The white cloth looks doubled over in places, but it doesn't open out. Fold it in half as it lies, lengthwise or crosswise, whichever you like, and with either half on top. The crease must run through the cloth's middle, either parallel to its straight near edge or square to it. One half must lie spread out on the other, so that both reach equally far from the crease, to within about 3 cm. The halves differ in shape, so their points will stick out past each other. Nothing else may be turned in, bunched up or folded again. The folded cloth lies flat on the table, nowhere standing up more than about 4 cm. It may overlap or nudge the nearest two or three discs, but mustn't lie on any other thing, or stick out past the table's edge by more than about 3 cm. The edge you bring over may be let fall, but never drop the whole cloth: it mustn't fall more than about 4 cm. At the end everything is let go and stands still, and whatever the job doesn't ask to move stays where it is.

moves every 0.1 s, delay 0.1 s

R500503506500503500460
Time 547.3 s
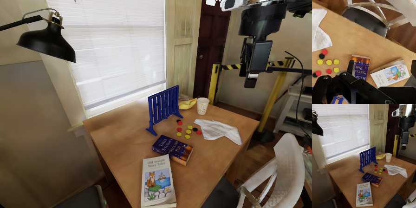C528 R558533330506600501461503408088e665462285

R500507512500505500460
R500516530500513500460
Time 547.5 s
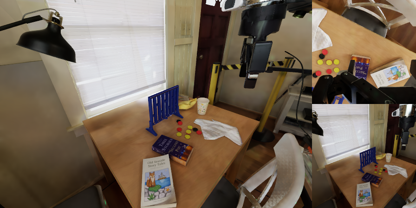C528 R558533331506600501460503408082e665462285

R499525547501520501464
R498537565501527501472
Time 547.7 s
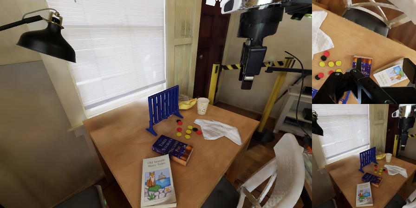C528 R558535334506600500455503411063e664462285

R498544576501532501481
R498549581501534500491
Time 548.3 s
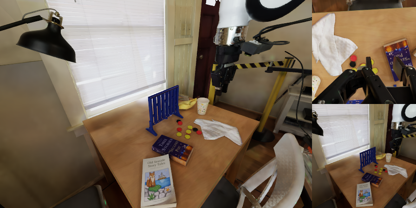C528 R560556366504600499418502443040e650461294

R492553580502536500500
R492555579501536500500
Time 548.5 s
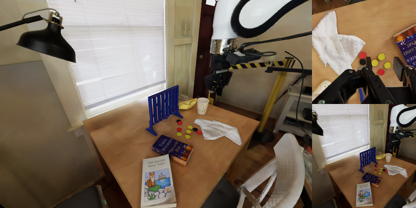C528 R561564377503600499409502459040e644462300

R491558578501536500500
R490561575500537501500
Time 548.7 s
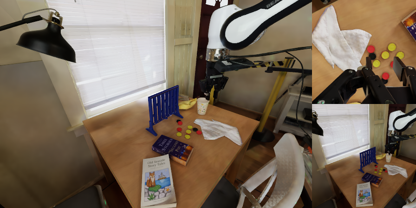C528 R561572388503600499403503476040e637463307

R489564574500537501500
R489568571500537501500
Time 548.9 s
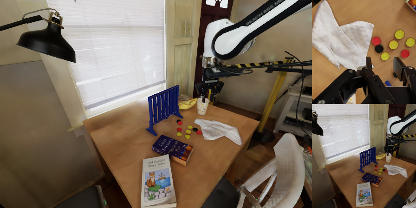C528 R562581398503600499400502494040e631467314

R490571569501537501500
R490574564501536501500
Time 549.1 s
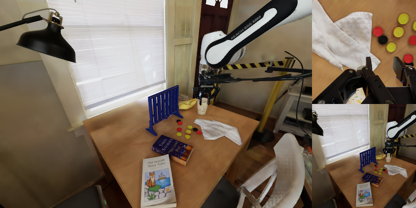C528 R562591407502600499401502512040e624471321

R490576560501535501500
R490569551501531501500
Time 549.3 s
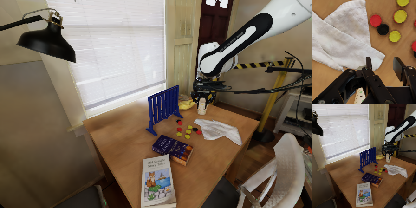C528 R562601415502600499405502530040e618478328

R490562543501528501500
R490545533501521501500
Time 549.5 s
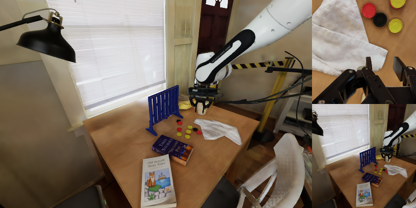C528 R562612421501600499410502544040e613484334

R490531525501515501500
R491516518501510501500
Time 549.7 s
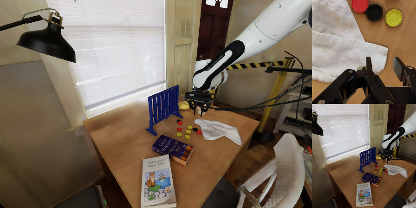C528 R561620425502600499415502553040e610490338

R492505513501506502500
R493500510501504502500
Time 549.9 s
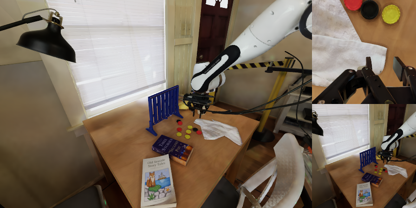C528 R561623426502600499417502556040e608492340

R495498508501503502500
R496499507501503501500
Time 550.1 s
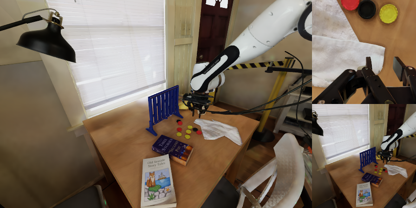C528 R560623427501600499418501557040e608493340

R496500506
R497500506
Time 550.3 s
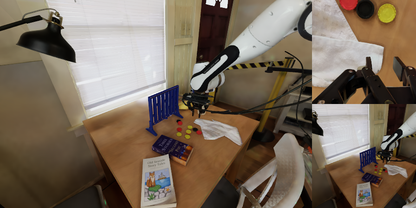C528 R560622427501600500418501558040e608493340

R498501504
R499502502
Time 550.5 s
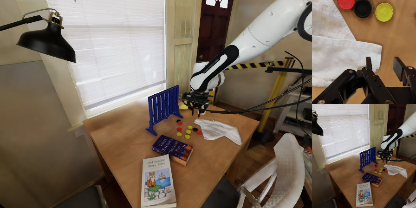C528 R559622428500600500419500558040e608493340

R499502501
hold
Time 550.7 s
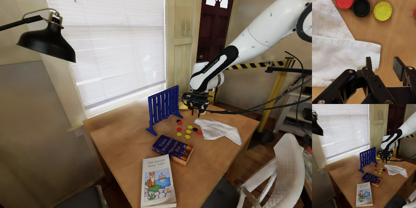C528 R559622429500600500419500559040e608493340

hold
hold
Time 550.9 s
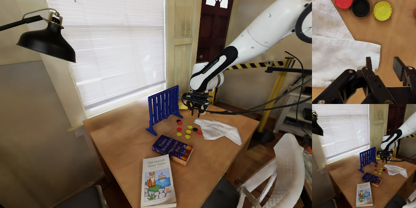C528 R559623429500600500419500559040e608494340

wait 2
R501503499
R501507500
R501516500
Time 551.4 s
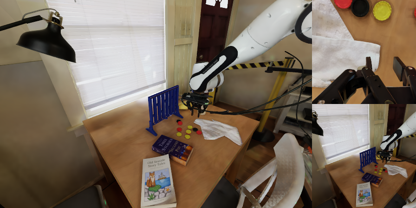C528 R559623429500600500419500559040e608494340

R500524501
R500527502
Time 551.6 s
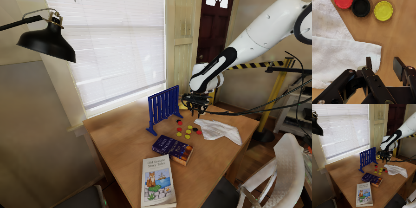C528 R559625429501600500419501559040e607495341

R499526502
R498520502
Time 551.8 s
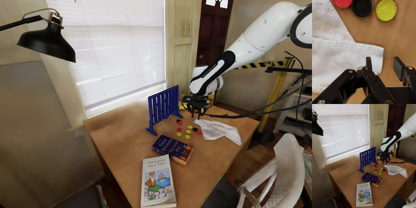C528 R560629429501600500420501559040e606497342

R497513502
R496506501
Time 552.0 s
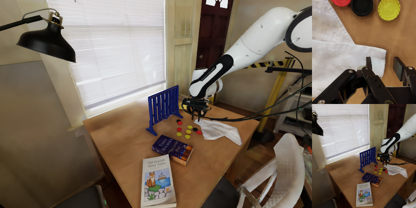C528 R560632429502600500420501560040e605499343

R496502501
R496500500
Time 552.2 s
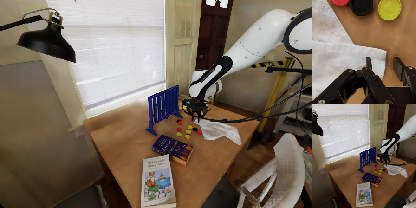C528 R560633429502600500420501560040e605499343

R497500500
R497501499
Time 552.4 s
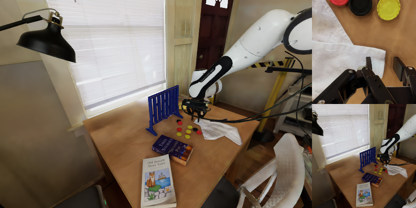C528 R560633429502600500420501560040e605499343

R498501499
R498501499
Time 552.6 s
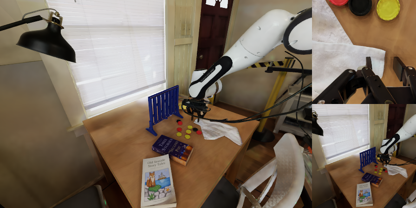C528 R560633429501600500420501560040e605499343

hold
hold
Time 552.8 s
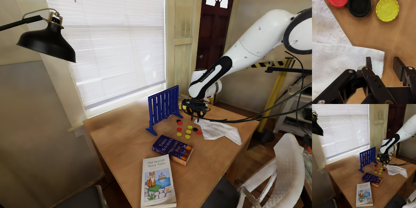C528 R559633429501600500420501559040e605499343

hold
hold
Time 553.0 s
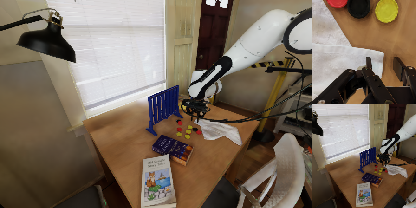C528 R559633429501600500419500559040e605500343

hold
hold
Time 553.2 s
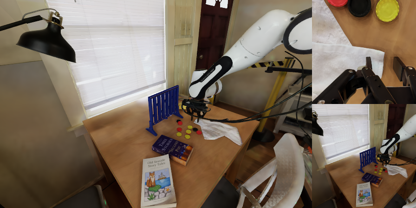C528 R559633429501600500419500559040e605500343

hold
hold
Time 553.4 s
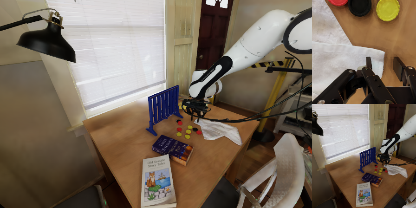C528 R559633429500600500419500559040e605500344

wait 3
R500499500500501500460
R500499500500501500460
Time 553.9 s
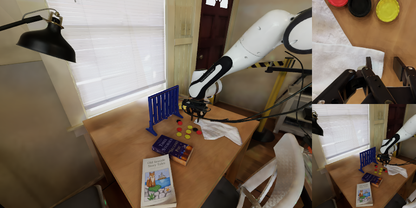C528 R559633429500600500419500559039e605500344

R500499500500501500462
R500499500500501500472
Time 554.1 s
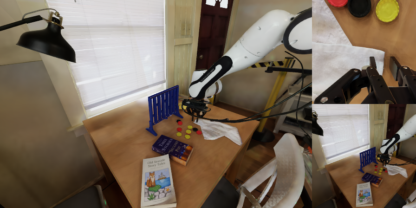C528 R559633429500600500419500559024e605500344

R500499500500501500481
R501499500500501500490
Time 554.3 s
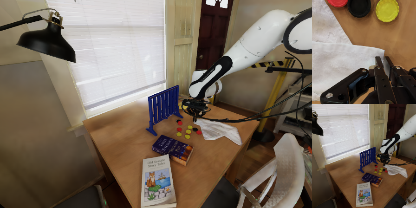C528 R559633429500600500419500559010e605500344

R501499500500500500492
R501499500500500500492
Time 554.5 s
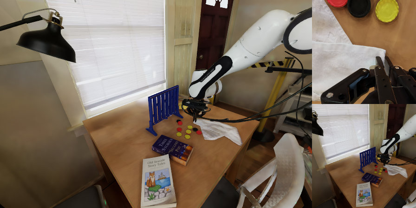C528 R559633429500600500419500559009e605500344

R502495499500500500492
R503490498
R507478495
R510465493500498500492
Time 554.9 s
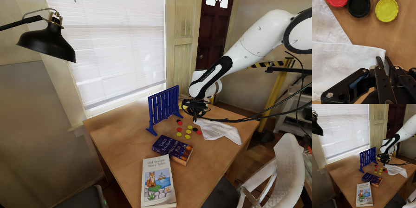C528 R559633429500600500419500559009e605499343

R516451486499496499492
R522442479499494499492
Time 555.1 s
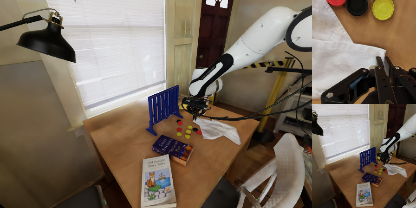C528 R559629430499600501419498559009e607497342

R529438472498490498492
R534438466498488497492
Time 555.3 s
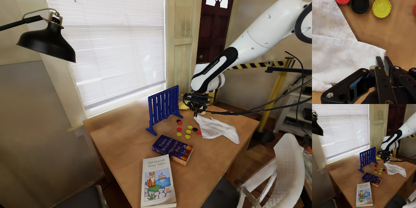C528 R560622430498600502418497557009e609492340

R541444462498486497492
R547449460498485497492
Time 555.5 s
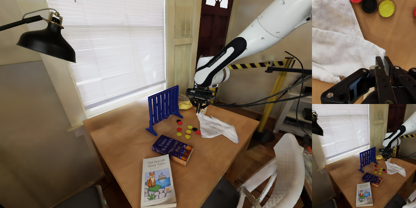C528 R563613428497600502415497553009e613486336

R554459459498485497492
R560467459498485497492
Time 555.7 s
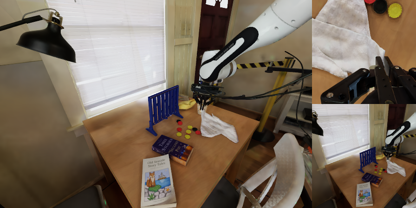C528 R568606424497600502412497547009e618480332

R564479460498485497492
R566488462498484497492
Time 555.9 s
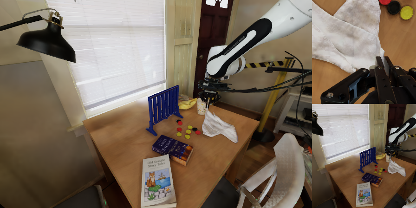C528 R576602420498600502409498542009e623475328

R566500466498485498492
R564509469499485499492
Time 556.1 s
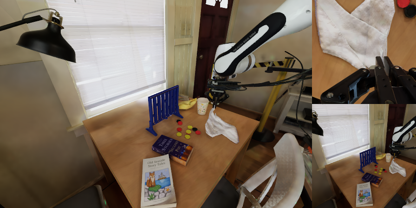C528 R585600416499600500407499535009e628472325

R560519473500486499492
R557525475501487499492
